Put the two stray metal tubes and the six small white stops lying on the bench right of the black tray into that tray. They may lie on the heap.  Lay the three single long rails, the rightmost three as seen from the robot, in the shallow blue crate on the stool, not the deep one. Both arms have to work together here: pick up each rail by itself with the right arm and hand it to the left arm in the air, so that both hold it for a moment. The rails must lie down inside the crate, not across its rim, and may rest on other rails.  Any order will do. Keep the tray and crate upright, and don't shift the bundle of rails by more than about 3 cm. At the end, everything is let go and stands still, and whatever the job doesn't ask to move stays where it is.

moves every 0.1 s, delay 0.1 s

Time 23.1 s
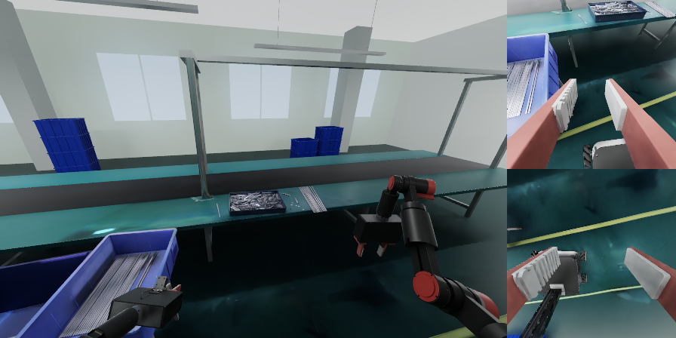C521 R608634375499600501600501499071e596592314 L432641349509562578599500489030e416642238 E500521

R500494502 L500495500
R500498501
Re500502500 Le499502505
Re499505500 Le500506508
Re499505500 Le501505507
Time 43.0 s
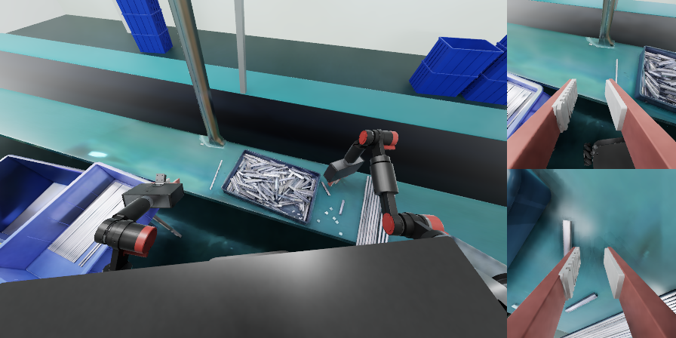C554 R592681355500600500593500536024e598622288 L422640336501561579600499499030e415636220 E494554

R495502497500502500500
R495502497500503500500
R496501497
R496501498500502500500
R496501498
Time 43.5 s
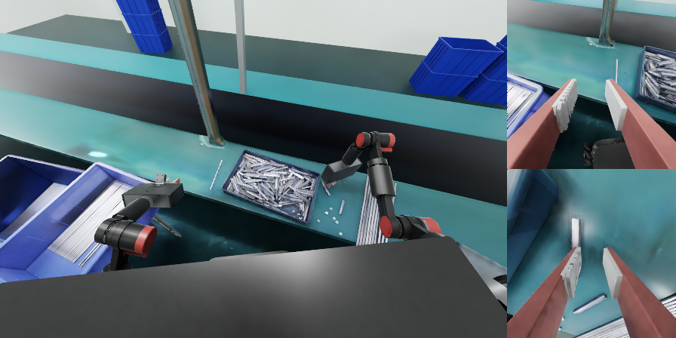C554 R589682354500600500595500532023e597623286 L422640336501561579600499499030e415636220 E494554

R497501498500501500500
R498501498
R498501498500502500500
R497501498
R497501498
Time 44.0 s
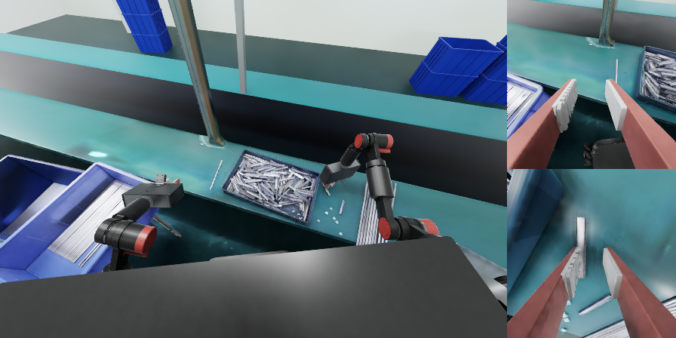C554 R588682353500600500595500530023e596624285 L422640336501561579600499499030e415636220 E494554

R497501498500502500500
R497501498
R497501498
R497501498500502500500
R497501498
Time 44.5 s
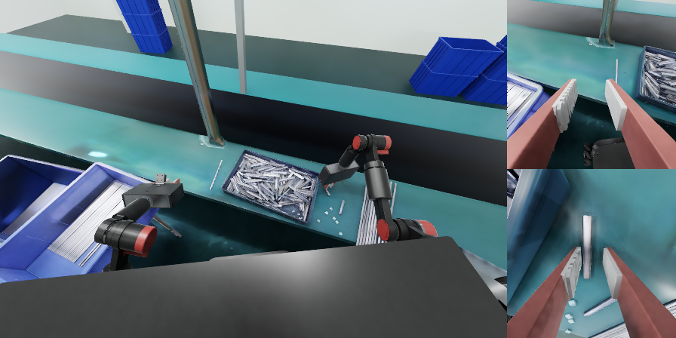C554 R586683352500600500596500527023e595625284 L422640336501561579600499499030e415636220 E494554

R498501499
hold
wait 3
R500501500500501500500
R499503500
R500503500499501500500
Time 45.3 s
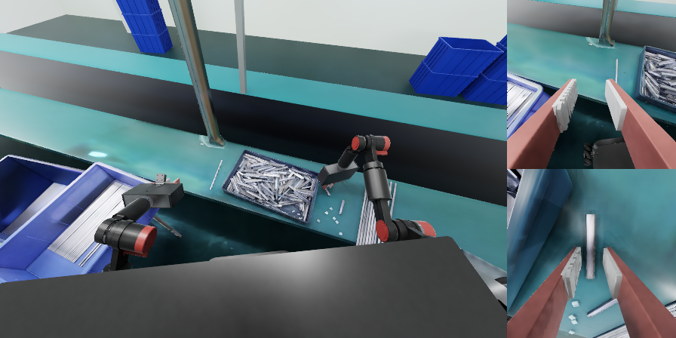C554 R585683352500600500596500526023e594625284 L422640336501561579600499499030e415636220 E494554

hold
hold
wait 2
R499501500
R499502501
R499503502
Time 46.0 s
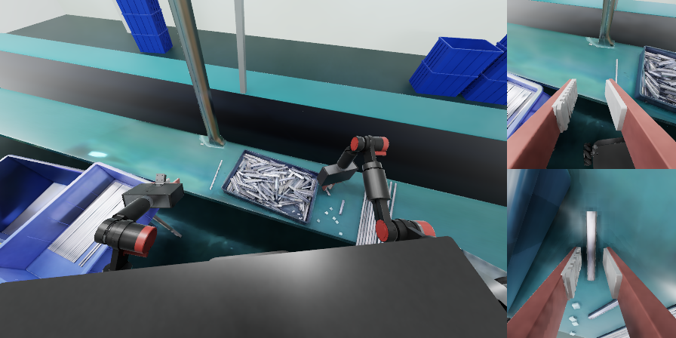C554 R585685351500600499597501525023e594625284 L422640336501561579600499499030e415636220 E494554

R499503501
R499502500
R500502500
R500503500
R500503500
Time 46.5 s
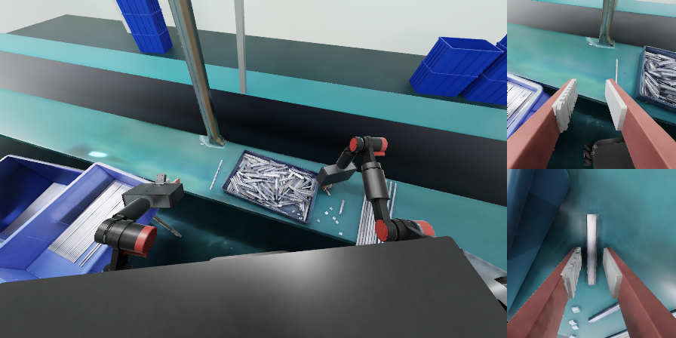C554 R585686352500600499597501525023e594625284 L422640336501561579600499499030e415636220 E494554

R500503500
R500503500
R499503500
R500500500
R500500500
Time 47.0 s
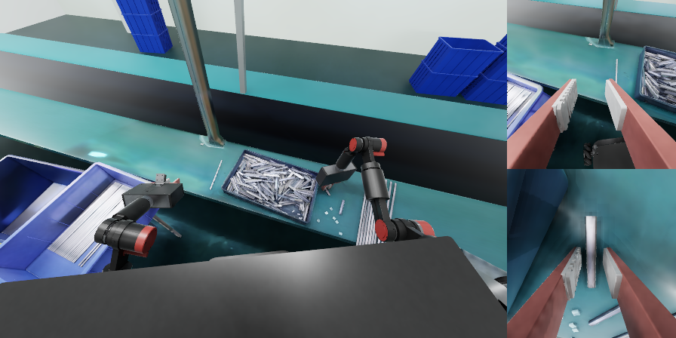C554 R585686352499600499597501525023e594625284 L422640336501561579600499499030e415636220 E494554

hold
R500500500
R500499499
hold
R500500500500500500477
R500500500500500500477
R500500500500500500487
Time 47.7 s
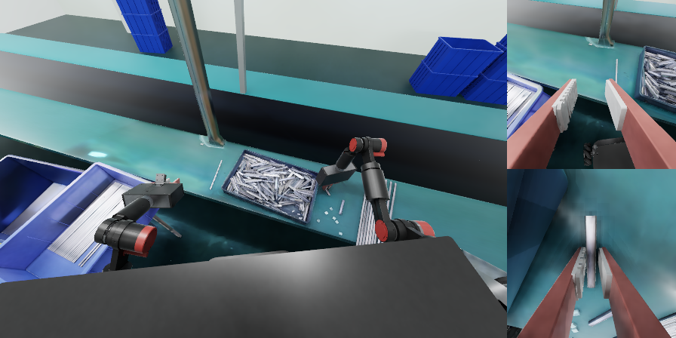C554 R585686352500600500597500525009e594625284 L422640336501561579600499499030e415636220 E494554

R500500500500500500492
R500500500500500500492
R500500500500500500492
R500477500
R499455500
R500448501
R500448501
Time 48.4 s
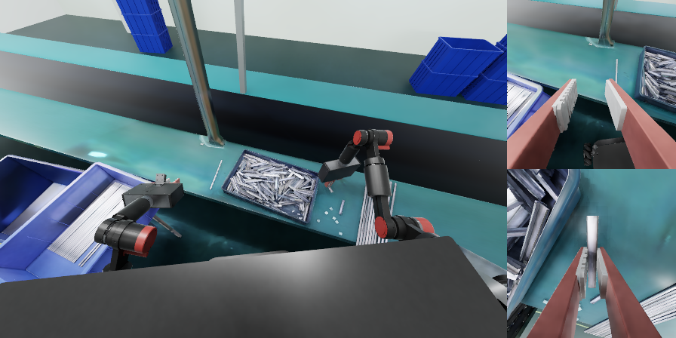C554 R584672351500600499597501526009e594623287 L422640336501561579600499499030e415636220 E494554

R500471501
R500493501
hold
hold
R478506500500497500492e491500501
R428517499500491500492e472500501
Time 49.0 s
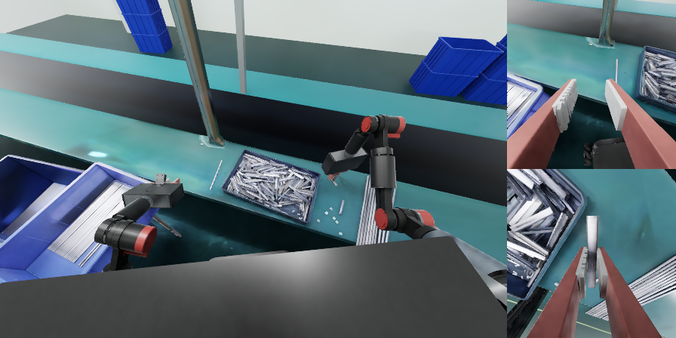C554 R582665352500600499596500526009e591620291 L422640336501561579600499499030e415636220 E494554

R394523493500486501492e458499501
R415517489501489501492e466498499
R463507494500495500492e485499499
R494501500
hold
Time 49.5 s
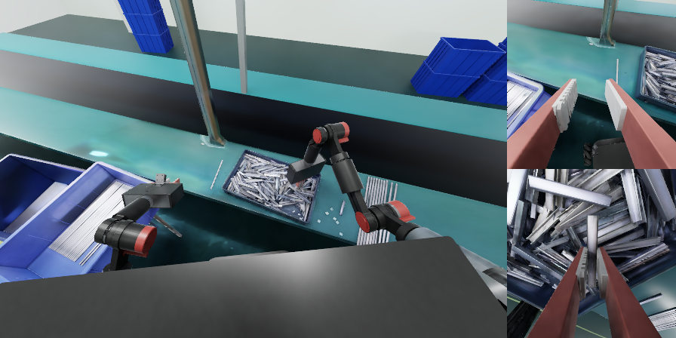C554 R549672349500600499592501540009e580620291 L422640336501561579600499499030e415636220 E494554

hold
hold
R500500500500500500516
R499500500500500500516
R500500500500500500510
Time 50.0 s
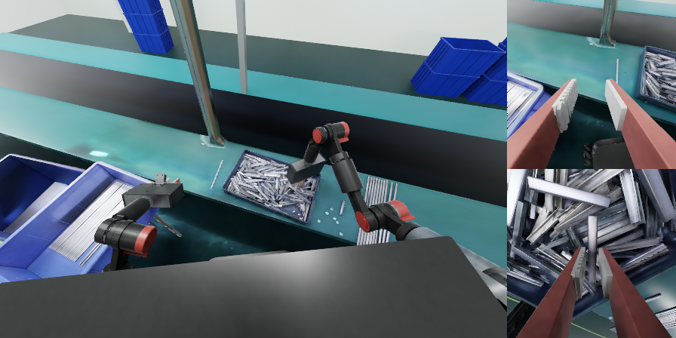C554 R549672349500600499592501540023e580620291 L422640336501561579600499499030e415636220 E494554

hold
hold
hold
R512488488501496500500
R525477477501491500500
R529475474500490500500
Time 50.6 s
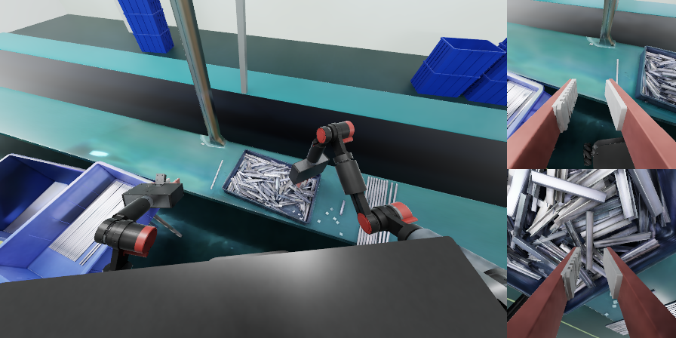C554 R554667345500600500589500547024e583622289 L422640336501561579600499499030e415636220 E494554

R529476473500490500500
R518486485500495500500
R505498497
hold
hold
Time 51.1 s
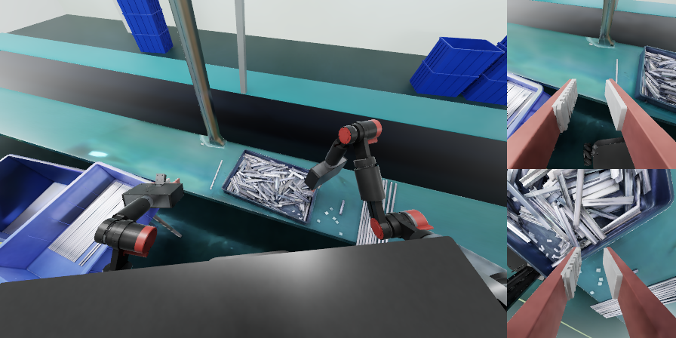C554 R562661338500600500584500554024e592625285 L422640336501561579600499499030e415636220 E494554

hold
R505507496e505504494
R517526487e519512478
R530543475e533518460
R537549466e539518450
R536543464e537512452
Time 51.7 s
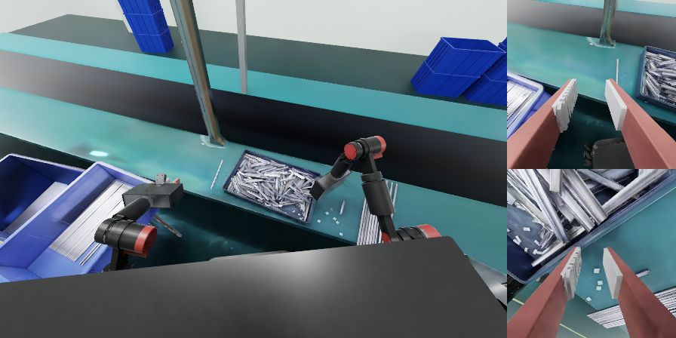C554 R572676329499600500584501554024e600629275 L422640336501561579600499499030e415636220 E494554

R523526475e524505468
R510510489e510501487
R502502497
hold
hold
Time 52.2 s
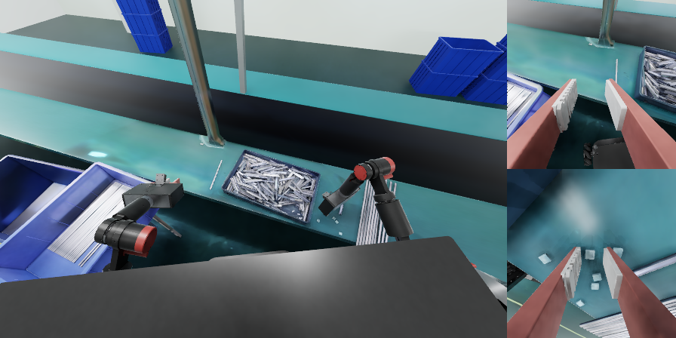C555 R580685321500600500585500553024e610633262 L423642335501561579600499499030e416638220 E494554

hold
R500501500500503500500
R500503500500506500500
R500503499499507500500
R500502499499506500500
hold
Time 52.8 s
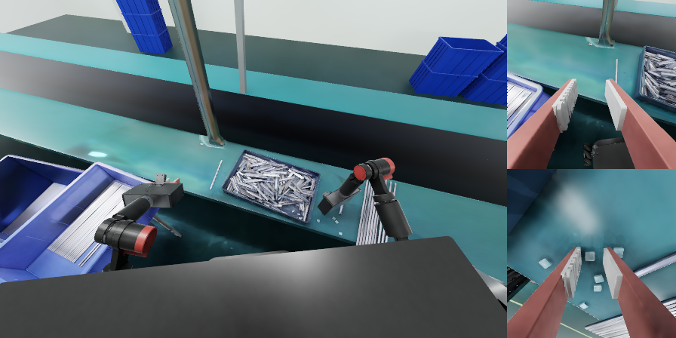C555 R580686321499600499589501546024e609634262 L423642335501561579600499499030e416638220 E494554

hold
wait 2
R500502497
R500504495
R500504497
R500504499
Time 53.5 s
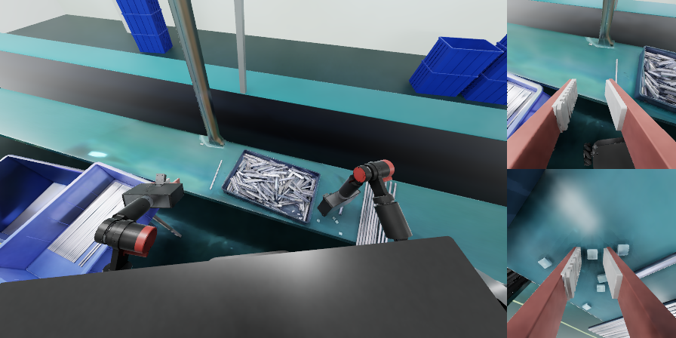C555 R580687320499600499589501545024e609634260 L423642335501561579600499499030e416638220 E494554

R501504500
R501504500
R500502500
hold
R500501500500500499476
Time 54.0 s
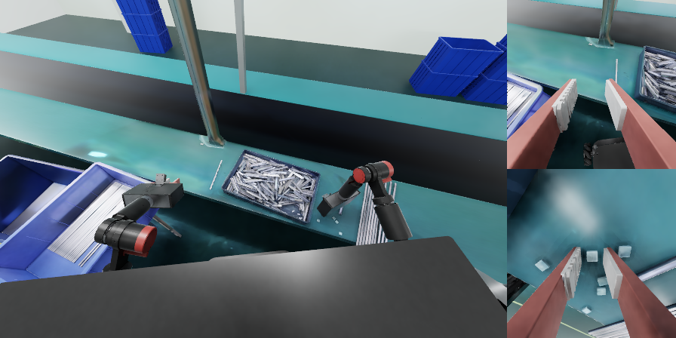C555 R580688320499600499589501545024e609634260 L423642335501561579600499499030e416638220 E494554

R500501500500500499476
R500500500500500500486
R500500500500500500491
R500500500500500500491
R501501500500500500491
R490481508
R479462516
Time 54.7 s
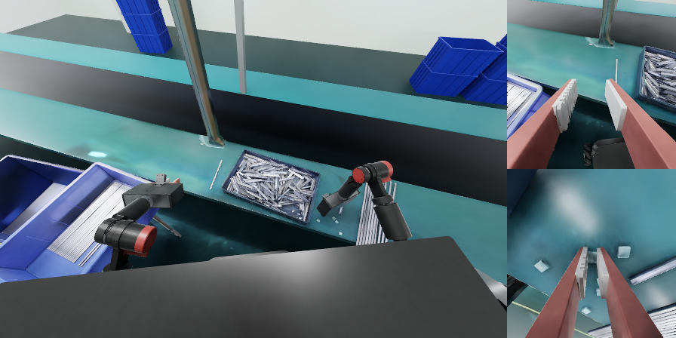C555 R579686320501600498589500545010e607633264 L424642335501561579600499499030e416638220 E494554

R472456522
R471458522
R470458523
R470457524
R483475514
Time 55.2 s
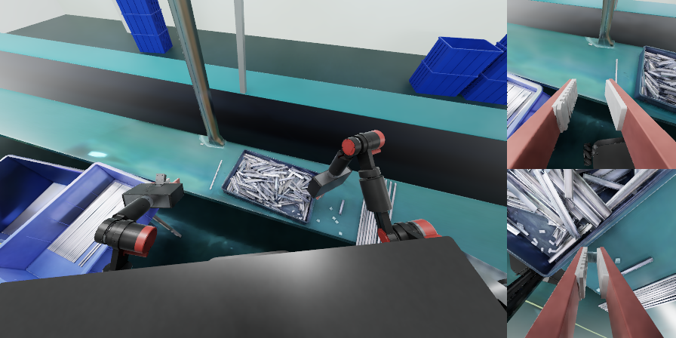C555 R564663332500600499589501545010e596628281 L423642335501561579600499499030e416638220 E494554

R495494504
hold
hold
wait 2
R496504504e498500500
R485512513500498501491e492498504
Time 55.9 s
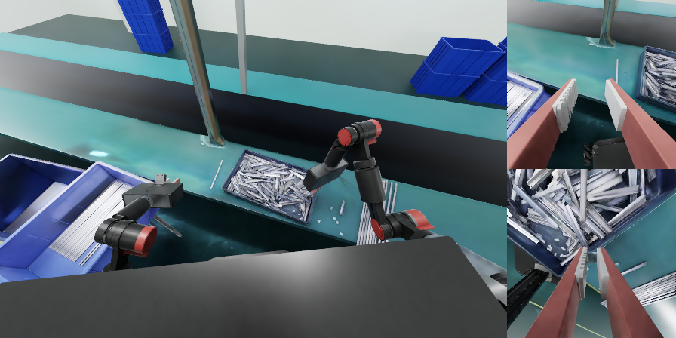C554 R560660335500600499589501545010e590623287 L422640336501561579600499499030e415636220 E494554

R473521520500495501491e485495507
R468526523500494500491e482494509
R471525520501495500491e483493508
R483517512e490496504
R494506505e496498502
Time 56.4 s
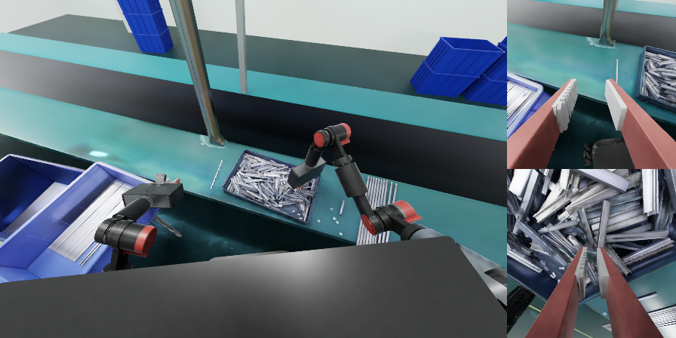C554 R547672345499600499586501552010e584622290 L422640336501561579600499499030e415636220 E494554

hold
hold
hold
hold
R500500500500499500515
R500500500500500500515
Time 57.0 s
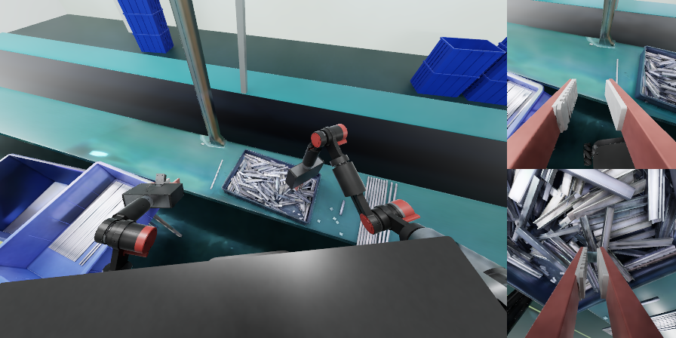C554 R547672345499600499585501552014e583621290 L422640336501561579600499499030e415636220 E494554

R500500500500500500510
hold
hold
hold
R515489492500498500500
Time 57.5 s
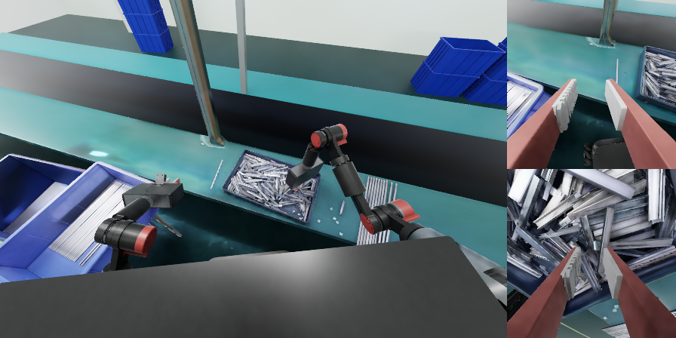C554 R547672345499600499585501552024e585621290 L422640336501561579600499499030e415636220 E494554

R530477485500495499500
R536475484500495499500
R536475484500495500500
R520486491
R506497498
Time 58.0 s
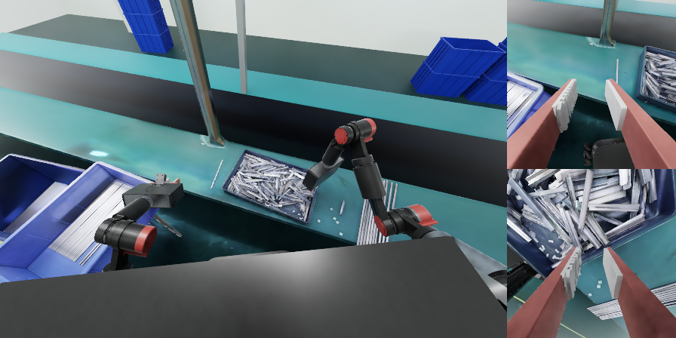C554 R562661338500600500581500559024e594623288 L422640336501561579600499499030e415636220 E494554

hold
hold
hold
R514516495e514506488
R545548481e545517460
R569567466e567517438
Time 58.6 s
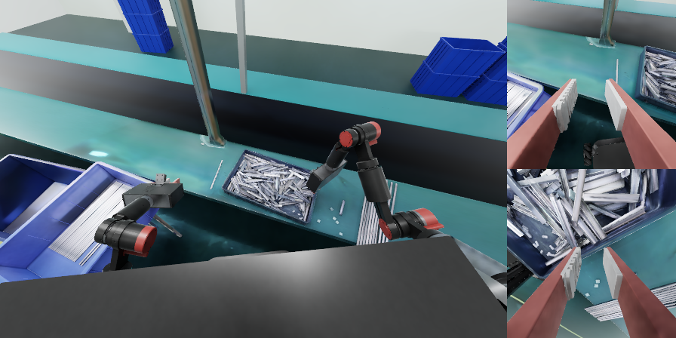C554 R569670335499600500580501560024e601624283 L421640335501561579600499499030e415636220 E494554

R558550468e554507447
R527521481e523502475
R505504496
hold
hold
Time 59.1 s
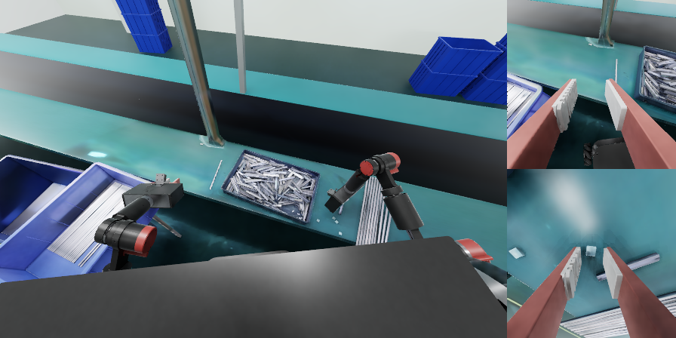C555 R587685325500600499581500559024e618630266 L423642335501561579600499499030e416638220 E494554

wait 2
R500503500500507500500
R500507500500513500500
R500506500500507500500
R500503500
R500503500
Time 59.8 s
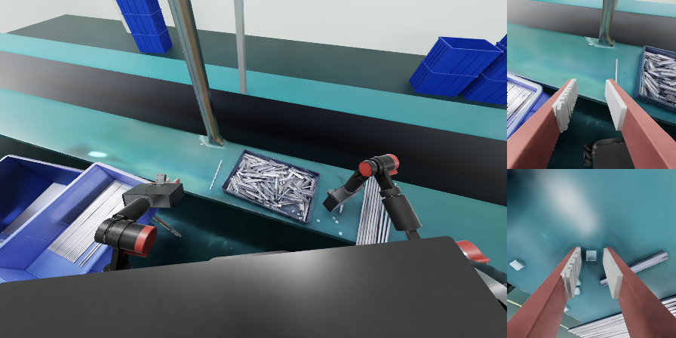C555 R587687325500600500587500550024e617630265 L423642335501561579600499499030e416638220 E494554

R500503500
R500503500
R500503500
hold
hold
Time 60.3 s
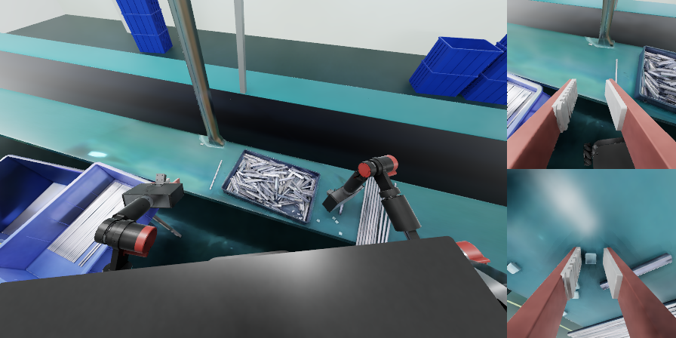C555 R587688325500600500587500550024e617631265 L423642335501561579600499499030e416638220 E494554

R500500500500500500476
R500500500500500500476
R500500500500500500486
R500499500500500500493
R500500500500500500493
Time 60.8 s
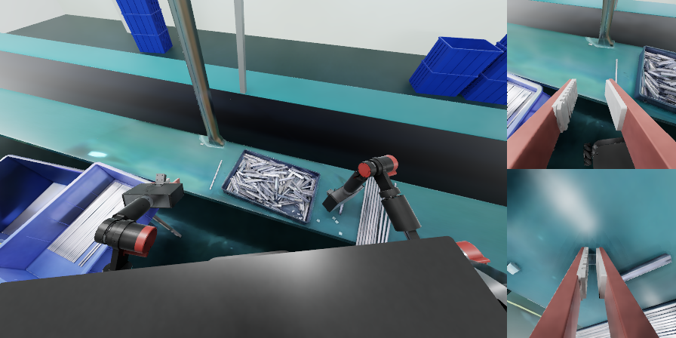C555 R587688326500600500587500550008e615630268 L423642335501561579600499499030e416638220 E494554

R500500500500500500493
R489484509
R478469518
R472466524
R469468527
R467469528
R467469528
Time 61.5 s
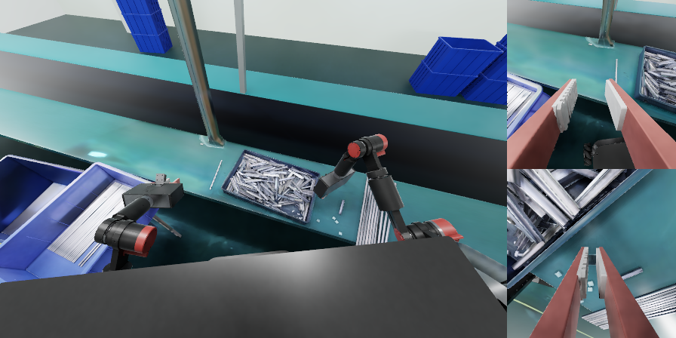C555 R572672337500600499587501550008e605626282 L423642335501561579600499499030e416638220 E494554

R468469527
R468468527
R482483515
R494494505
hold
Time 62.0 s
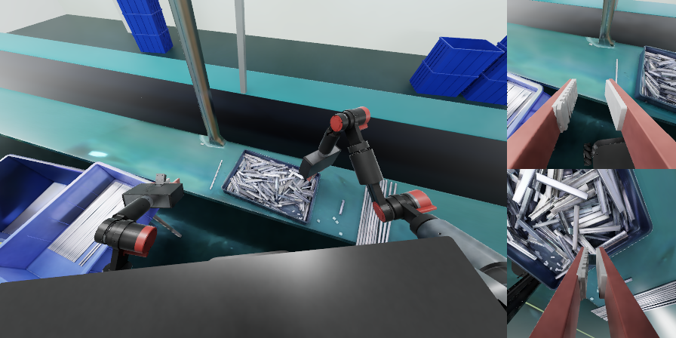C555 R560661348499600500586501551008e594618296 L423642335501561579600499499030e416638220 E494554

hold
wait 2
R496508504500496500493e498500500
R486526512500486500493e492500501
R479538516500480500493e488499501
R485532511500485500493e490499501
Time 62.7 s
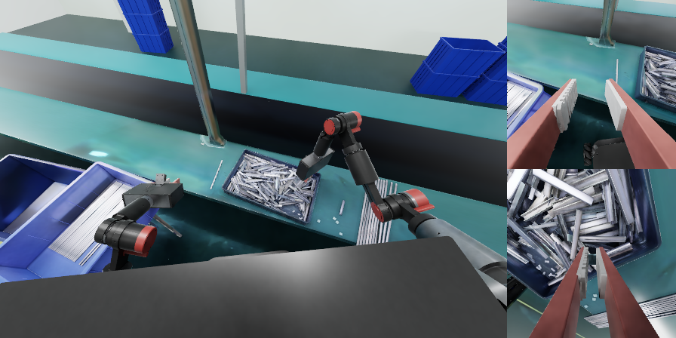C554 R554669352500600499576501565008e591616297 L422640336501561579600499499030e415636220 E494554

R493513504500493500493e496500500
R499502500
hold
hold
hold
R500500500500500500517
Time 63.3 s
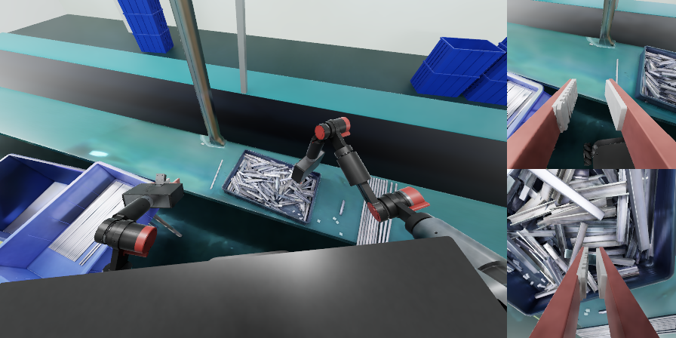C554 R552672353500600499572501569008e589616297 L422640336501561579600499499030e415636220 E494554

R500500500500500500517
R500500501500500500511
hold
hold
hold
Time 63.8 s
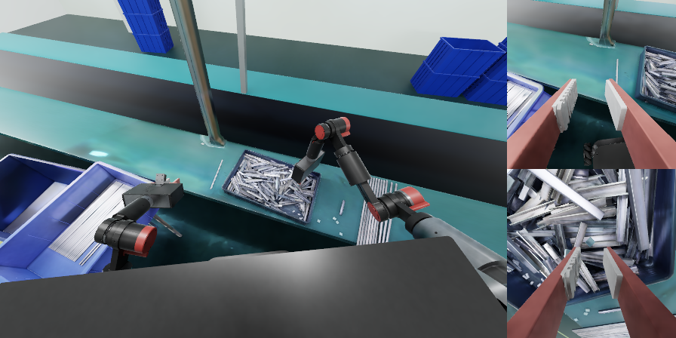C554 R552672354500600499572501569024e590617296 L422640336501561579600499499030e415636220 E494554

R507487482500496500500
R513475465500491500500
R516472460500490500500
R517473461500490500500
R517472460500490500500
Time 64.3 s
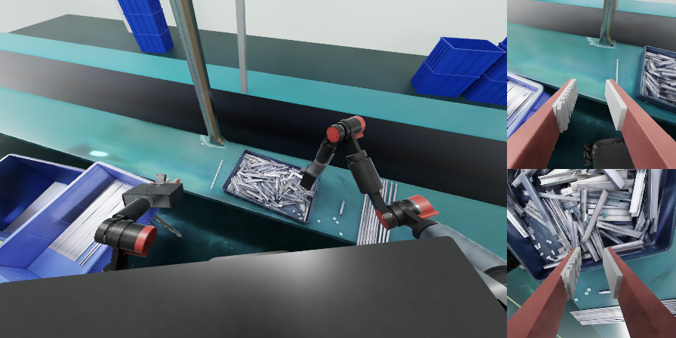C554 R558660338500600500561500579024e596620292 L422640336501561579600499499030e415636220 E494554

R516471461500490500500
R509484478500494500500
R502498495
hold
hold
